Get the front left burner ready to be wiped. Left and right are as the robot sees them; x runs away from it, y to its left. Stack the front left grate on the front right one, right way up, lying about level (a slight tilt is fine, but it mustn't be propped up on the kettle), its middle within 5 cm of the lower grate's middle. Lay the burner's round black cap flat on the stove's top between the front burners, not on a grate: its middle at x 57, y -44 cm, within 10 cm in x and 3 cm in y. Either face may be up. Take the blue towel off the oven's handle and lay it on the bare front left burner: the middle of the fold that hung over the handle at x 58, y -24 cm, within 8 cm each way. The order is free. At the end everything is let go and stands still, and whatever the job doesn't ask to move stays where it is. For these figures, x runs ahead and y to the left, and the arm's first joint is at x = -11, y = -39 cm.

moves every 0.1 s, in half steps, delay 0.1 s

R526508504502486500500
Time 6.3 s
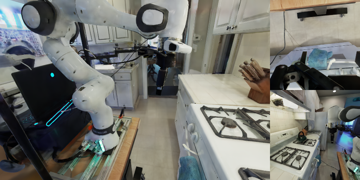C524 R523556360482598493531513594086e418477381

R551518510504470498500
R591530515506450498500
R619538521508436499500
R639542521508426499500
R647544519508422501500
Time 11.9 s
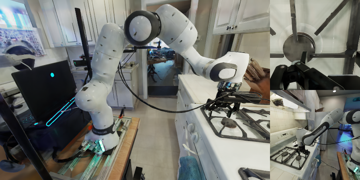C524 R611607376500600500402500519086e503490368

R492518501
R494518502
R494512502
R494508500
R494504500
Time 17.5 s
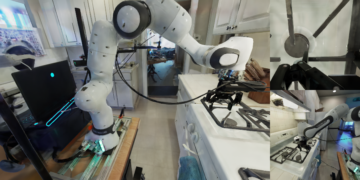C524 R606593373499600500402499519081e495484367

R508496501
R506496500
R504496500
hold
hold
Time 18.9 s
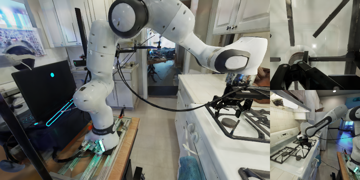C524 R603593353499600500402499519081e493483363

R418492365
R420492367
R424492370
R432494370
R436494369
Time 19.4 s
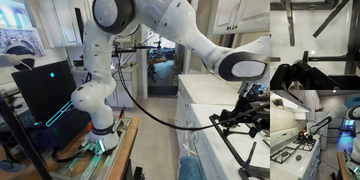C524 R592593324499600500402499519081e488481357

R444494367
R450494366
R456496364
R467496363
R480510372
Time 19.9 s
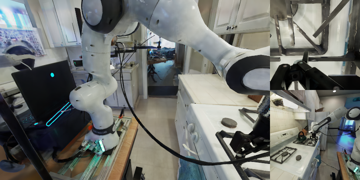C524 R582592297500600499402500519081e486482350

R491524383
R503536412
R511542437
R512532469
R513520489
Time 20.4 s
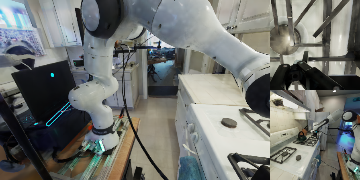C524 R580597279500600499402500520081e489485344

R508508499
R506500502
R504496502
R502498504
R500500504
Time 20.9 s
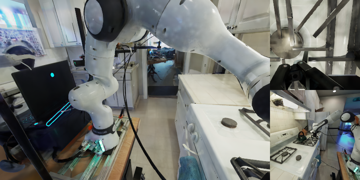C524 R582598278501600499402501519081e491487343

R498502504
R496502504
R496502504
hold
hold
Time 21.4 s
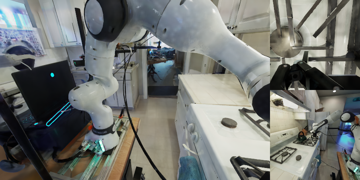C524 R582598279500600500402500519081e491487343

hold
hold
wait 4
R502508500
R502514500
R500514500
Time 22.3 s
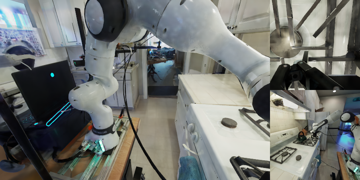C524 R581598279500600500402499519081e491487343

R502518498
R502518496
R504518496
R506518496
R506520494
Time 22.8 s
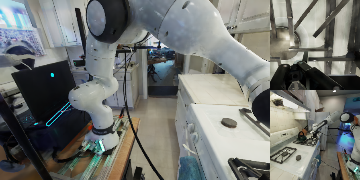C524 R581601280498600501402498519081e492488342

R508518495
R506516494
R504514496
R504512496
R502512496
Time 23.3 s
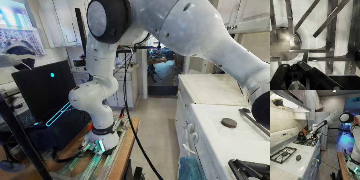C524 R581602279499600501402499519081e493489342

R502512498
R500510500
R496508502
R494506504
R494506504
